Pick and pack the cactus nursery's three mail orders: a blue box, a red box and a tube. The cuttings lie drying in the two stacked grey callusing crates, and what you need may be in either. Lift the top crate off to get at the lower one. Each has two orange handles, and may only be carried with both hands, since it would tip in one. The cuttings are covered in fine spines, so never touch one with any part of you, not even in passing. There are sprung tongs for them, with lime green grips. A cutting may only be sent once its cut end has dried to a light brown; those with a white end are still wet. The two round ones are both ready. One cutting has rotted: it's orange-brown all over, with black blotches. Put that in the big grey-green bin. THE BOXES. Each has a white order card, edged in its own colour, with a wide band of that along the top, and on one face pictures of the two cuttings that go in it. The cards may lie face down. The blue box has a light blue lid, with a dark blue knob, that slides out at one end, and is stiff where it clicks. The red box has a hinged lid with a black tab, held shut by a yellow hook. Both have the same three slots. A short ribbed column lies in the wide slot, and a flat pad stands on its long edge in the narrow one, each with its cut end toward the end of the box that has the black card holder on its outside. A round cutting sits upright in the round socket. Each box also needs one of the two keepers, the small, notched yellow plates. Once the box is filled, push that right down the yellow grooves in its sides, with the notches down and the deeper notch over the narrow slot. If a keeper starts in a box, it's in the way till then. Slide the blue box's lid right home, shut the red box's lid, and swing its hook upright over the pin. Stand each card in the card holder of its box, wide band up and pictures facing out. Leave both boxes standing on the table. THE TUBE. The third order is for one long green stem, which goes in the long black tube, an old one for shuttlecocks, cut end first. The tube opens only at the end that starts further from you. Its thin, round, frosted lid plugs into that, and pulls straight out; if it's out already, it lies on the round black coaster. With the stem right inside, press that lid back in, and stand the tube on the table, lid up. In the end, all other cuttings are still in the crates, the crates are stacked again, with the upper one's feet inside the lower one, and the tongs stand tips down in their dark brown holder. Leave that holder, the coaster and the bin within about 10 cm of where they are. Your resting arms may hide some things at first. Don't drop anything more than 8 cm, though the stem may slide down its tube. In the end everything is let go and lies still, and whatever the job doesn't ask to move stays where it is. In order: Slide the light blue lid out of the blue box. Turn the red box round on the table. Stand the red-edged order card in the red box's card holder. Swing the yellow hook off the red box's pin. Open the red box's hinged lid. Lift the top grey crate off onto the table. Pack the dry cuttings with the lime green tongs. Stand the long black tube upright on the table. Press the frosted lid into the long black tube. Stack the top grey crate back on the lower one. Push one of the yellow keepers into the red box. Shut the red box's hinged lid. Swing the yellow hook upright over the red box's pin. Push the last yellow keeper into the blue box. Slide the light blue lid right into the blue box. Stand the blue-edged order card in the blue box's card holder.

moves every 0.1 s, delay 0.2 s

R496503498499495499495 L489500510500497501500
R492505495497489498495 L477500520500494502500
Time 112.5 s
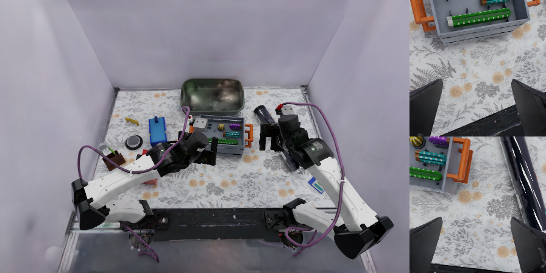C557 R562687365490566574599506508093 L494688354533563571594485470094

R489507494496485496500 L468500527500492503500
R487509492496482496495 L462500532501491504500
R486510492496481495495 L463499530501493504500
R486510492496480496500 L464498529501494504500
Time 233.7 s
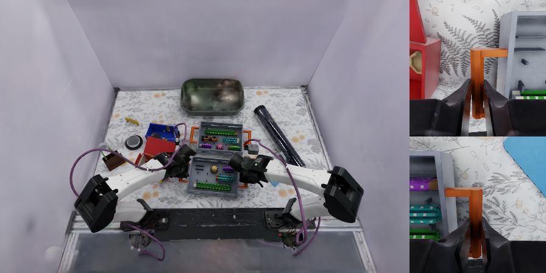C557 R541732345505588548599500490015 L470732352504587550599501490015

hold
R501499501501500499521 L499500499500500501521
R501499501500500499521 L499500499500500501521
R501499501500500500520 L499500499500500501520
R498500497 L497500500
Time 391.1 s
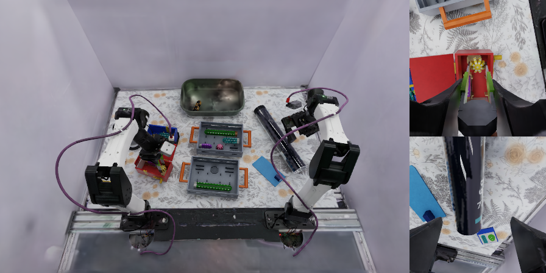C557 R599712384489597522593502537093 L451704354551584482467499406037

L500504500495500500490
L500506499495500500490
L500507498495500500490
L500508498496500500490
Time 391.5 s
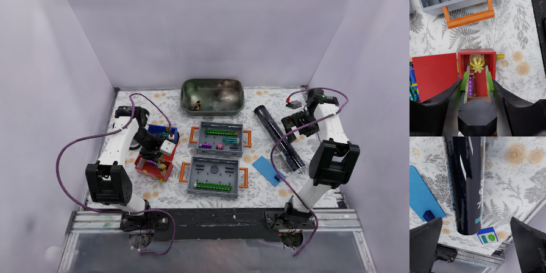C557 R599712384489597522593502537093 L451704355551584481467499406037

L500509497497500500490
L499511497497500500490
L499514496497500500490
L499516496497500500490
L499517496
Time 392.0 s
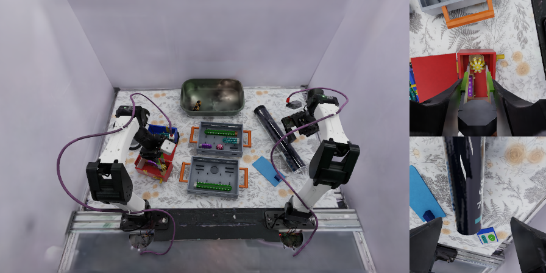C557 R599712384489597522593502537093 L451705355551584480467498406037

L500517498
L500517500
L500517502
L500516504503500500490
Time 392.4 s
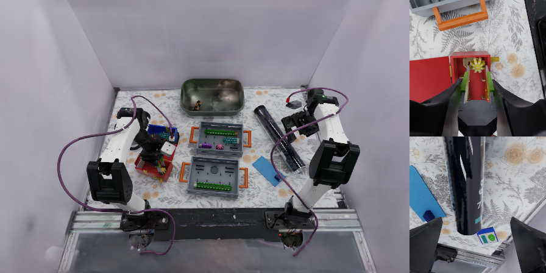C557 R599712384489597522593502537093 L451708352551583476467493406037

L500515504503499500490
L500514505504499500490
L500512507505499500490
L500510508505499500490
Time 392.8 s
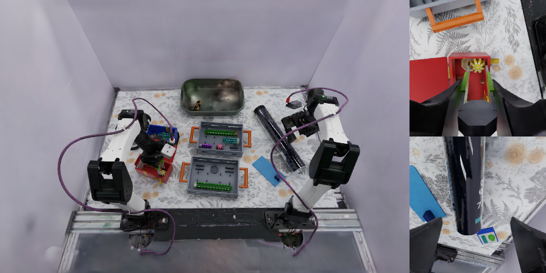C557 R599712384489597522593502537093 L451710351551582474466491406037

L500510509506499500490
L500510510506499500490
L500510510506499500490
L500508511506499500490
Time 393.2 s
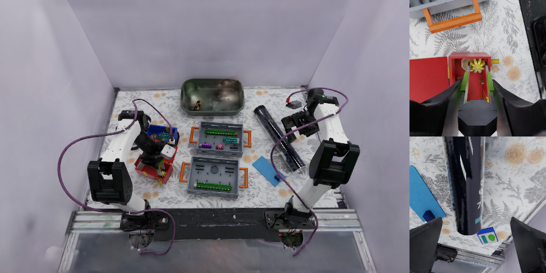C557 R599712384489597522593502537093 L451710350551582474466491406037

L500507514507499500490
L500505517507499500490
L500504517508499500490
L501503517507499500490
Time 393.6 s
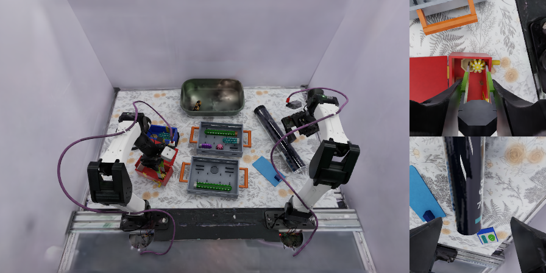C557 R599712384489597522593502537093 L451711349551582473466490407037

L500503516507499500490
L500502513506499500490
L500502510504500500490
L500501506
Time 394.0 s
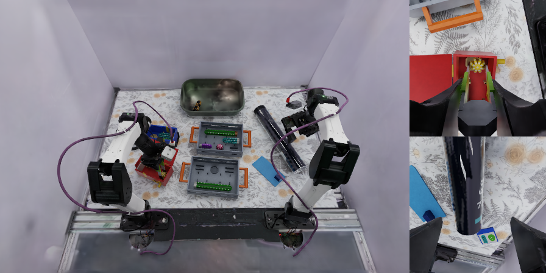C557 R599712384489597522593502537093 L451712351551583476467494406037

L500500502
hold
hold
hold
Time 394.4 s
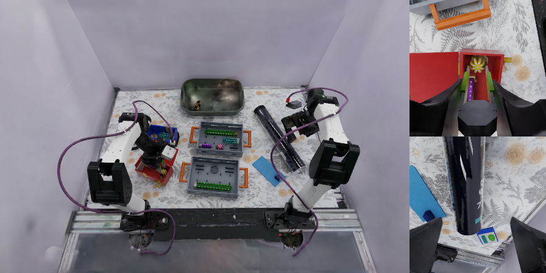C557 R599712384489597522593502537093 L451712353551583479467496406037

L499500498
L499500496
L498501495
L498502493
L498503493
L498503494
L498503497
L499504498
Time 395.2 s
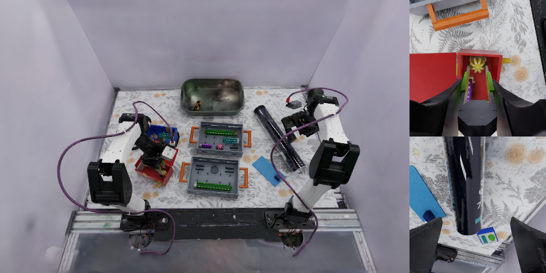C557 R599712384489597522593502537093 L451713352551583478467495406037

L499505499
L499506499
L499506499
L499507499
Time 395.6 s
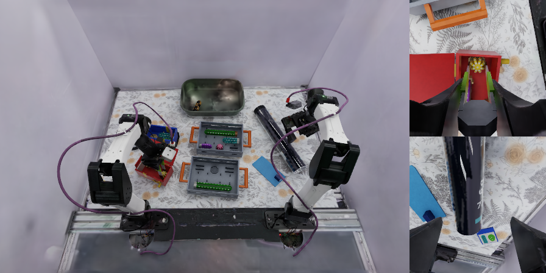C557 R599712384489597522593502537093 L451714352551583477467495406037

L499506499
L499505499
L499504499
L499504499
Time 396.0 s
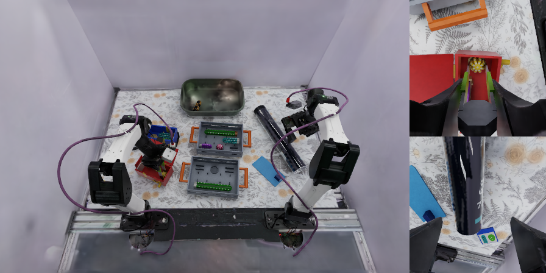C557 R599712384489597522593502537093 L451715351551583477467494406037

L499503499
L499502499
hold
hold
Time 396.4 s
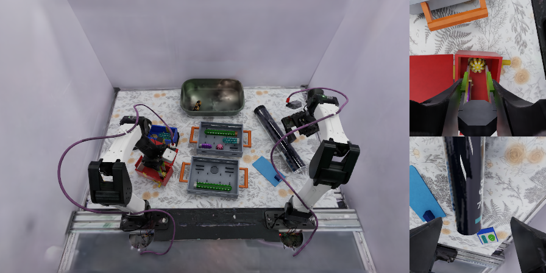C557 R599712384489597522593502537093 L451716351551583477467495406037

hold
hold
hold
hold
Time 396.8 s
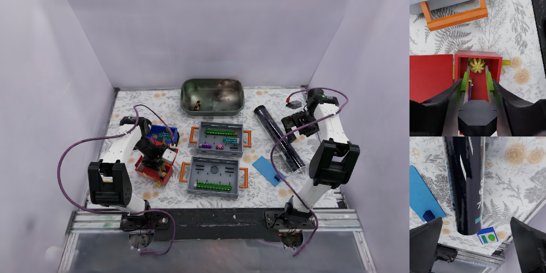C557 R599712384489597522593502537093 L451716351551583478467495406037

hold
L499500500500500500507
L499500500
L499501500
L500500500
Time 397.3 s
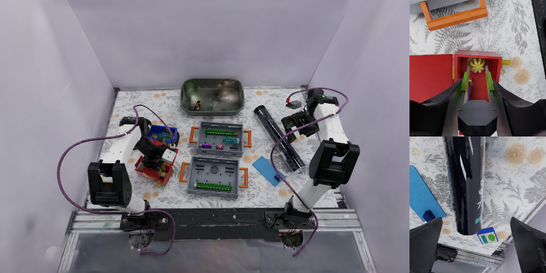C557 R599712384489597522593502537093 L451716351551583478467495406037

hold
L500500500500500501509
hold
hold
hold
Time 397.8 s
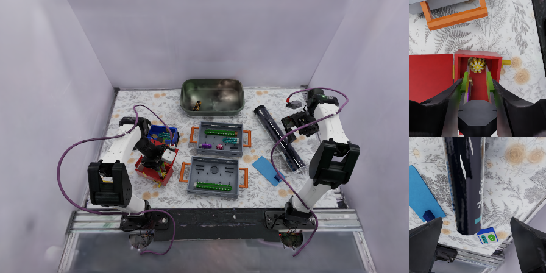C557 R599712384489597522593502537093 L451716351551583478467495406037

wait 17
L497500501
L494500502
L493500503
L491499503
L490499504
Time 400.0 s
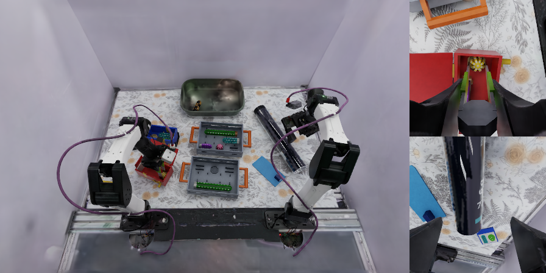C557 R599712384489597522593502537093 L450716351551584479468495405037

L490499504
L493499503
L495499503499503499500
L497499503499503499500
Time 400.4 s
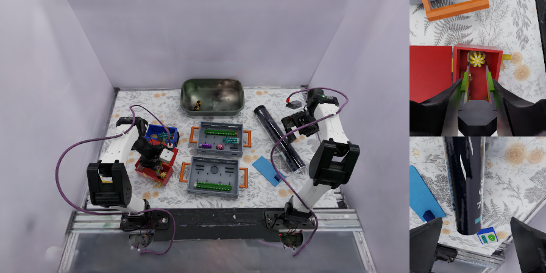C557 R599712384489597522593502537093 L447716352551584480469496405037

L498498503
L498498503
L498498503
L498499502
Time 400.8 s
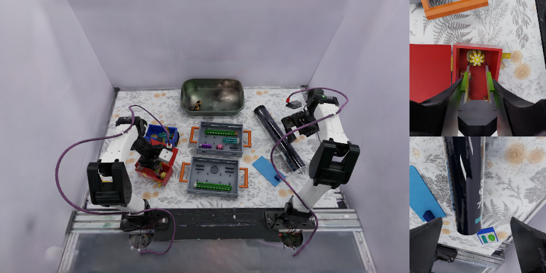C557 R599712384489597522593502537093 L447716352551584479468496405037

hold
hold
hold
hold
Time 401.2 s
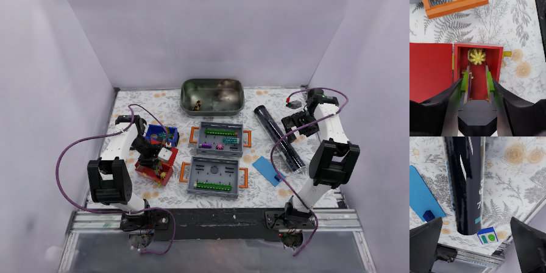C557 R599712384489597522593502537093 L447716352551583478467495406037

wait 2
R492507511 L500495501
R484513522 L500489500
R479519532 L500485500
R476521540 L500481495504499500500
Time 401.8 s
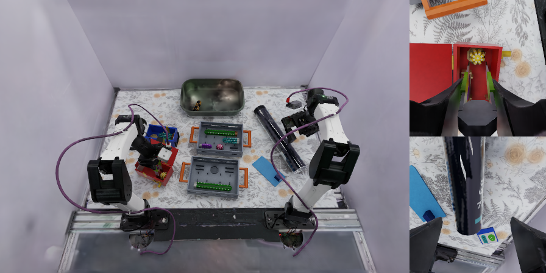C557 R599713384489597521593503537093 L447715353551583478467496406037

R480518540503502499500 L501481491507499500500
R484513537504503498500 L501481488509500500500
R487509532504503498500 L501481488510500500500
R491506526504503499500 L501487489507500500500
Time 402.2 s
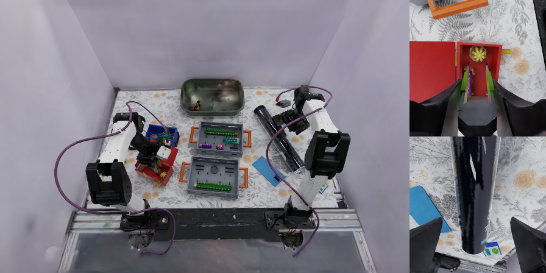C557 R591720393487597519592504539093 L447710352551585483467501406037

R495503518503503499500 L501490490507500500500
R499501512503502499500 L501491491508500500500
R501499510502502499500 L501491490508500500500
R500498509 L501492490508500500500
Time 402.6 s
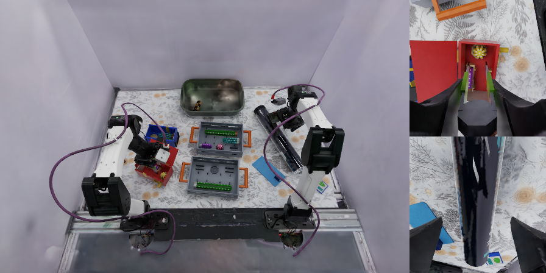C557 R588722397488597520593504537093 L447705350550586490467508406037

R500498509 L501495490506500500500
R500500507 L501498490505500500500
R500500506 L501498491505500500500
R500501503 L501500491504500500500
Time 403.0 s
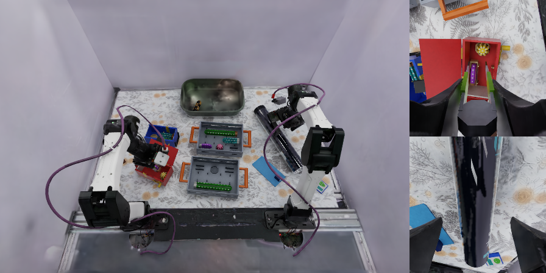C557 R589722399489597521593503537093 L447701349550587497467516407037

R500500502 L501502494
L501505495
L501506496
L501506497
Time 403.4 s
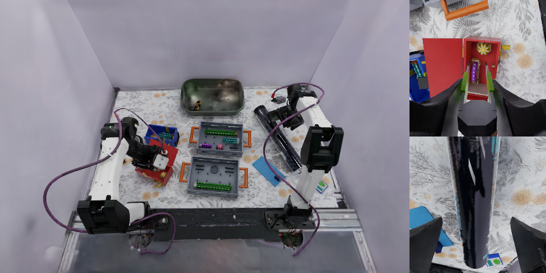C557 R589722399489597521593502536093 L447699347550587501467520408037

L501506497
L501505498
L500502500
L500500502
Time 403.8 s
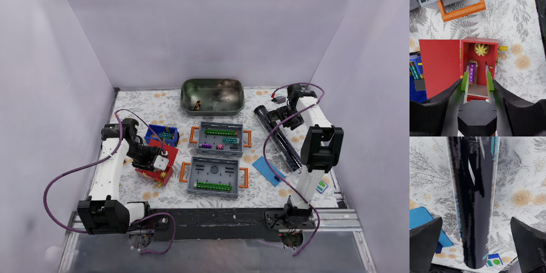C557 R589722400489597522593502536093 L447701346550587499467518408037

L500500503
L500500503
hold
hold
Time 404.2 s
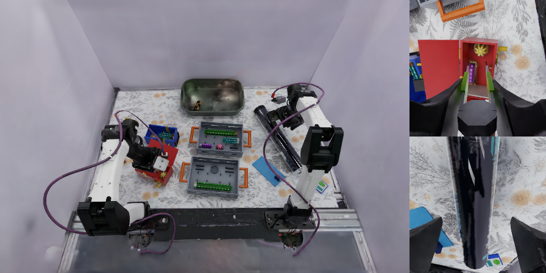C557 R589722400489597522593502536093 L447701346550587500467520408037

hold
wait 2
R497511499
R495521498500499500500
R495523497
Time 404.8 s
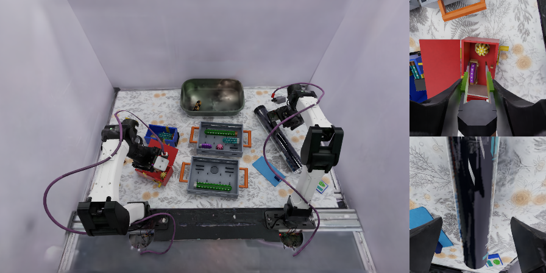C557 R589722400489597522593502536093 L447701346550587501467520408037

R497526495
R499523498
R500523499
R500521497
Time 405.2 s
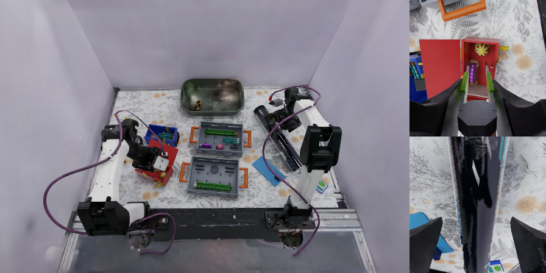C557 R587728400489597522593502538093 L447701346550587501467520408037

R500519497
R500519496
R500520495
R500520494
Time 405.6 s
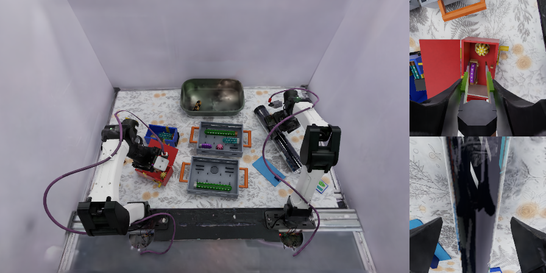C557 R587731400489596524593501538093 L447701346550587501467520408037

R500520494
R500520494
R500518494
R500515493
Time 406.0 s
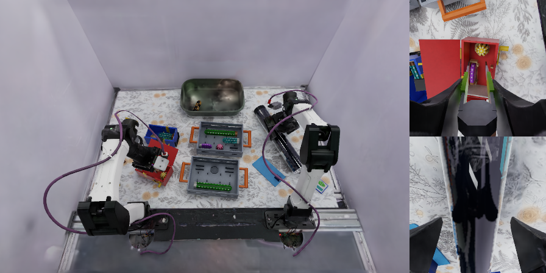C557 R587734401489596524593501538093 L447701346550587500467520408037

R500513493
R500511493
R500511492497500500500
R500511492497500500500
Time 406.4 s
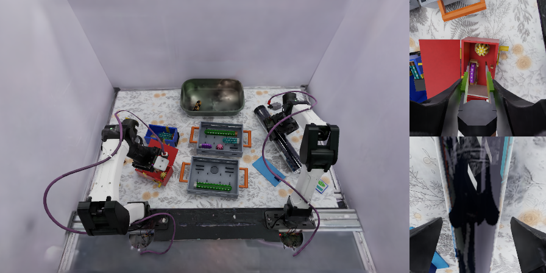C557 R587735401489596525593501538093 L447701346550587500467520408037

R500510493497500500500
R500506496
R500502499
hold
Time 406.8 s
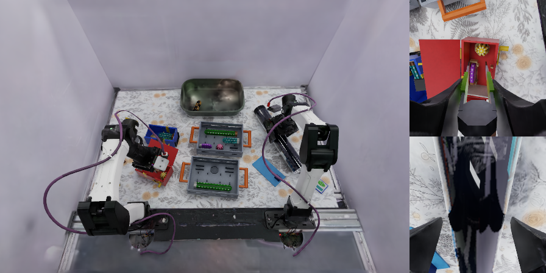C557 R587737399489597522593502538093 L447701346550587500467520408037

hold
hold
R500499500500500500460
R500499500500500500460
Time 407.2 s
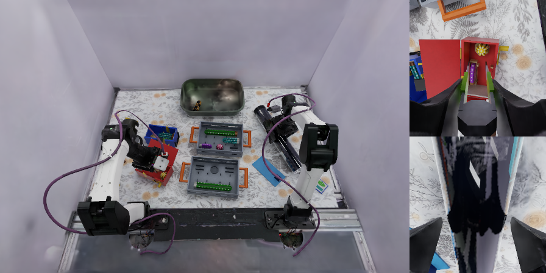C557 R587738399489597522593502538093 L447701346550587500467520408037

R500499500500500500467
R500499500500500500485
R500499500500500500484
R500499500500500500484
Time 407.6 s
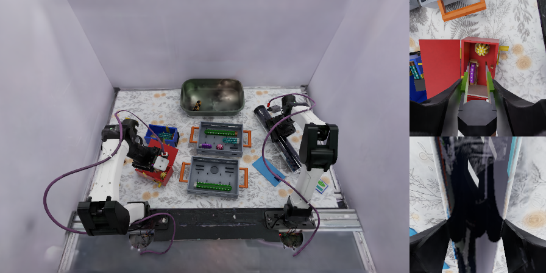C557 R587738399489597522593502538066 L447701346550587500467520408037

R500489500
R500479500
R500470500
R500460501
R500466502
R500474499
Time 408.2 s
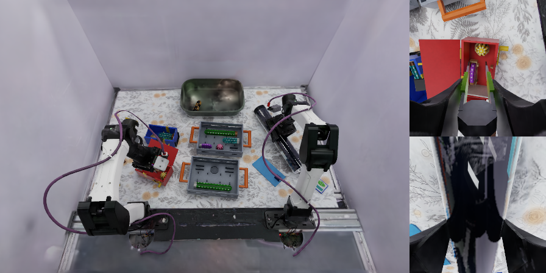C557 R587734399489597521593502538066 L447701346550587500467520408037

R500481498
R500482499
R500482501
R500482503503500500490
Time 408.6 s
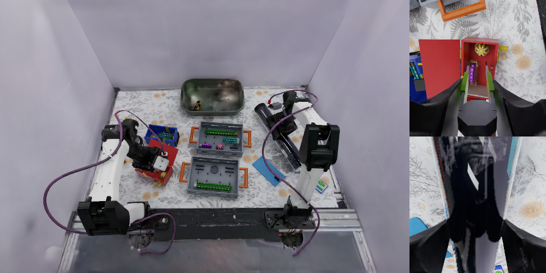C557 R587732398489598519593503537066 L447701346550587500467520408037

R500483503504500500490
R500486504504500500490
R500493501
hold
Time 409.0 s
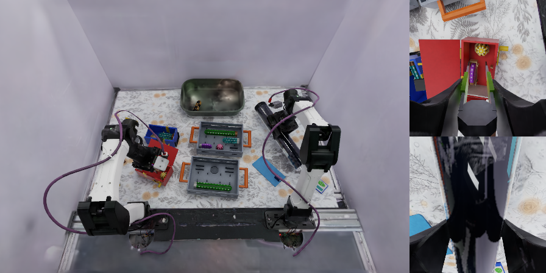C557 R587728399489597522593502538066 L447701346550587500467520408037

R500503500
R500504500
R500504500
R500504500
R500504500
R500504500
R500503500
R500503500
R500503500
R500503500
R500503500
R500503500
R500503500
R500503500
hold
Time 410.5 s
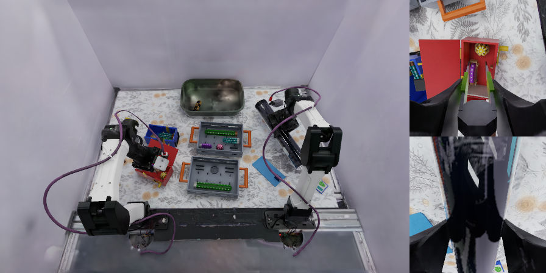C557 R587727399489597522593502538066 L447701346550587500467520408038

hold
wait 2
L511485510500499501500
L522471520501498502500
L532468529501497503500
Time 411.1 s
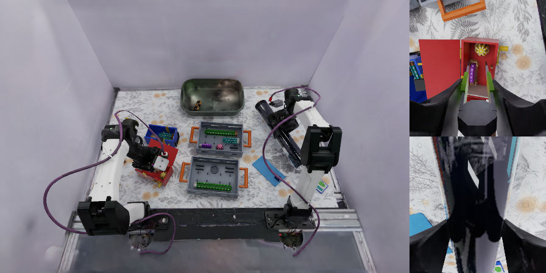C557 R587727399489597522593502538066 L447701347550587500467520408038

L534475529500495503500
L530485527498491504500
L519492522499490504500
L521490526501491503500
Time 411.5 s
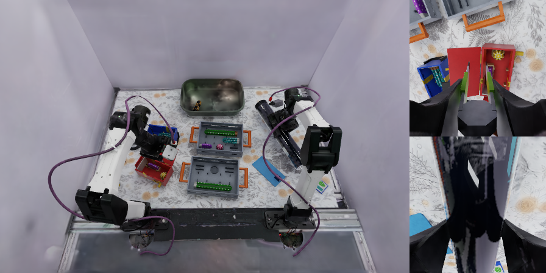C557 R587727399489597522593502538066 L458691354549587499464520409038

L523488528503491502500
L530484534504492501500
L525488528504493501500
L525491529503492501500
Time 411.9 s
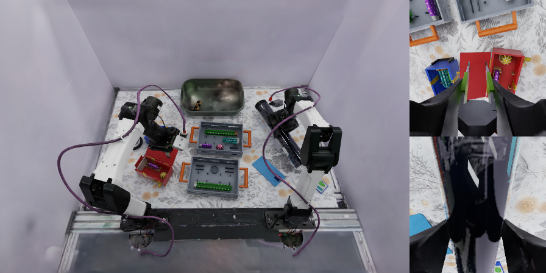C557 R587727399489597523593502538066 L465688361548588501468519407038

L526493530503492500500
L533491536504492499500
L528494530504494499500
L528497531504493499500
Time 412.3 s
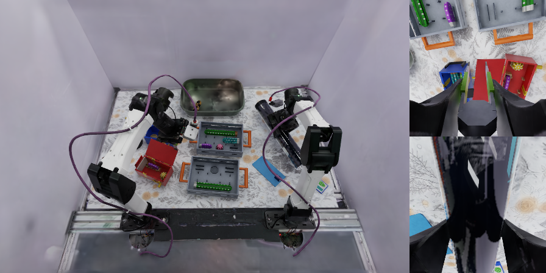C557 R587727399489597523593502538066 L473685369548588503472519406038

L529499531505493498500
L536500536505493498500
L530501531505494498500
L531504532505493497500
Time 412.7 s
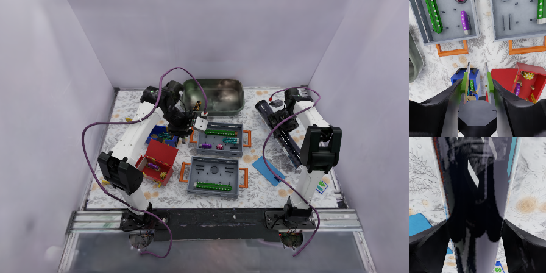C557 R587728399489597522593502538066 L481686377549587505476519405038

L530506532505493497500
L536506537506493496500
L532505532506494496500
L533508532506494496500
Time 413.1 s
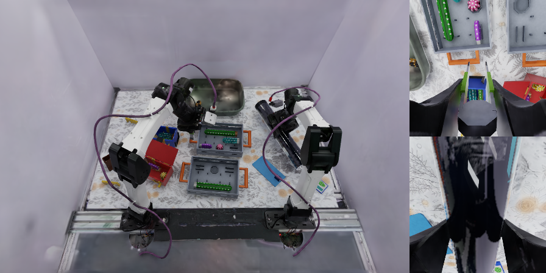C557 R587728399489597522593502538066 L489689384550586507480520404038

L533507532506494496500
L538506537507494495500
L533505532507495495500
L531509530506494496500
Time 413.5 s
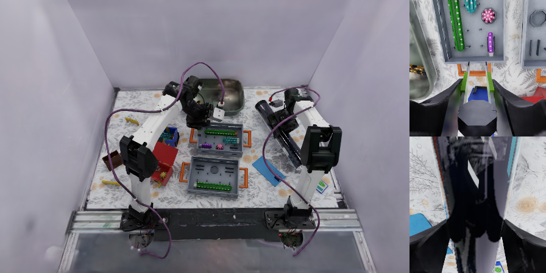C557 R587728399489597522593502538066 L497693392551585509483521404038

L528508527506494496500
L529506528506495495500
L528507526506496495500
L522503521506496496500
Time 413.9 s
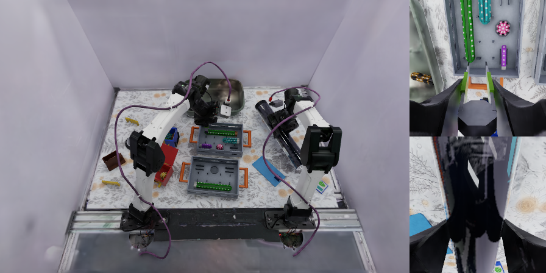C557 R587728399489597522593502538066 L503698398553584511487521403038

L517503515506497497500
L514501511506497497500
L512503509506498497500
L510507508505498498500
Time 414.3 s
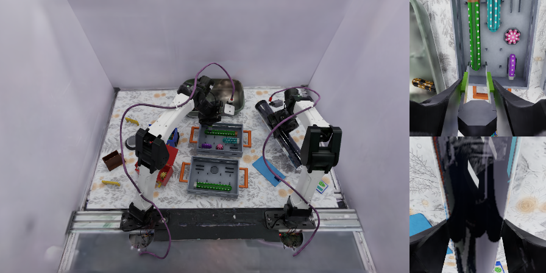C557 R587728399489597522593502538066 L506701401554583513488522403038

L508509505504498499500
L508505505505498498500
L508504505505498498500
L508501505505498498500
